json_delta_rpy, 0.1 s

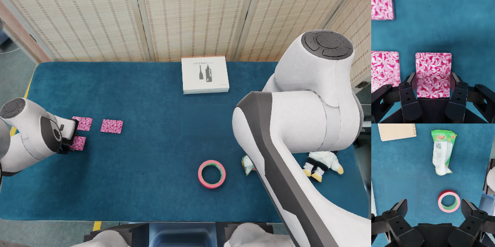R 328 -252 302, -2 0 -100, -100 -2 2, 85. L 407 415 25, 1 0 -100, -99 15 0, 53. Camera 127 -46 882, 36 0 -93, -5 -100 -2

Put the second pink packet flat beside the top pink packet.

{"left": {"position": {"x": -0.4, "y": -0.3, "z": -0.4}, "grip": 0.15}}
